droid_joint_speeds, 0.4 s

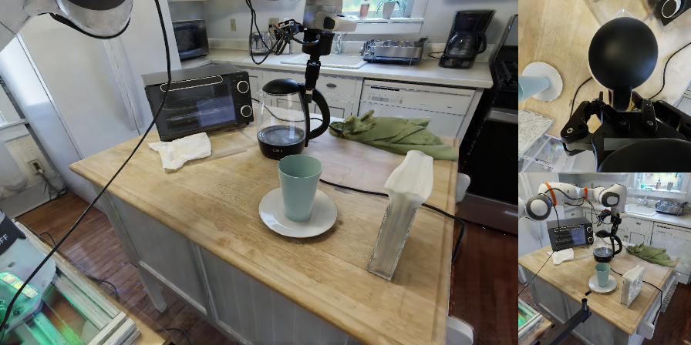R joints -13 55 -24 -47 22 93 40, 699 -295 179, -5 9 -99, 94 34 -1, 67. Camera 17 -559 398, 70 46 -55, 52 -85 -4

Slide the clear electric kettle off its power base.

[0.01, 0.00, 0.01, -0.07, 0.00, 0.07, -0.01, 0.23]
